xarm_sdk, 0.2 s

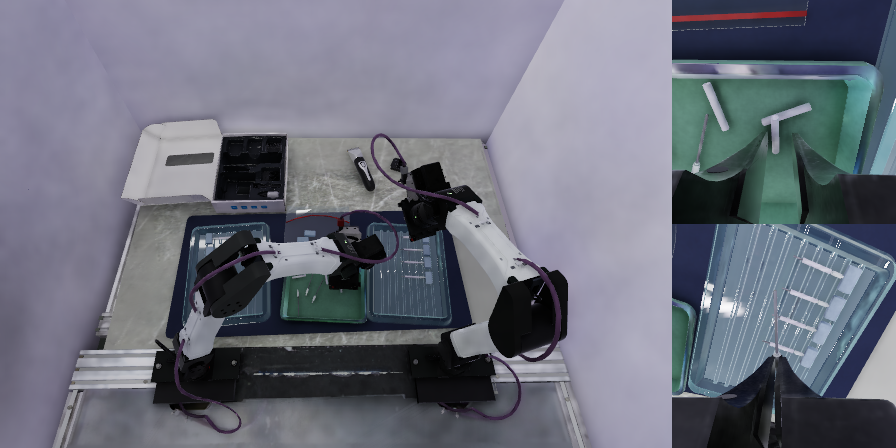R 284 -221 145, 39 11 -91, 28 -96 0, 4. L 204 -45 24, 35 -2 -94, -5 -100 0, 20. Camera -177 2 965, 52 -3 -86, -2 -100 3
right.set_servo_cartesian([284.0, -221.5, 145.1, 180.0, -24.0, 16.4])
right.set_gripper_position(40)
left.set_servo_cartesian([203.8, -45.0, 23.6, -179.7, -20.7, -3.3])
left.set_gripper_position(202)

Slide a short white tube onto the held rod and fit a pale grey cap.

right.set_servo_cartesian([284.1, -221.5, 145.2, 180.0, -24.1, 16.4])
right.set_gripper_position(0)
left.set_servo_cartesian([204.1, -43.6, 21.8, -179.2, -20.8, -3.1])
left.set_gripper_position(200)
